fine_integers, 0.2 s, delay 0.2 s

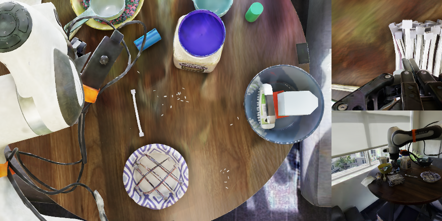R 731 160 82, -2 3 -100, -87 48 3, 4. Camera 614 -64 852, 5 3 -100, 0 -100 -3
73119,15967,8198,15918,-26994,-544,380

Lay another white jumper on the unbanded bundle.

74011,17214,7108,16220,-26851,1,41
